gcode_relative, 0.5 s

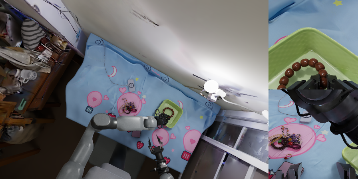R 324 -148 161, 63 57 -53, 67 -74 0, 60. L 515 -224 48, 39 -55 -74, -82 -58 0, 13. Camera 492 89 1480, 7 3 -100, 43 -90 0

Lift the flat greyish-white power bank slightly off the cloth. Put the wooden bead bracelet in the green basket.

T1 G91 G1 X0.0 Y0.0 Z0.0 A0.0 B0.0 C0.0 S60.0
T2 G91 G1 X1.2 Y-0.1 Z-16.7 A-0.1 B-0.3 C0.0 S31.6
